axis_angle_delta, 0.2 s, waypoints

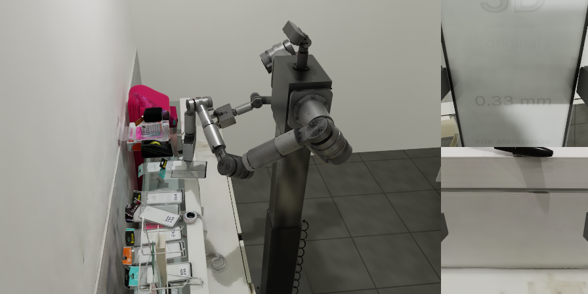R 366 -413 211, 93 1 -37, 2 -100 1, 80. L 477 27 271, 5 -1 -100, -15 -99 0, 74. Camera 495 1559 1407, -9 -82 -56, -99 10 0

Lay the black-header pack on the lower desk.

right position: -0.2 0.1 -0.3; rotation: 0.89 0.41 -0.17 0.2
left position: -8.5 -1.0 0.6; rotation: 0.00 0.00 -1.00 26.1; gripper: 6.8
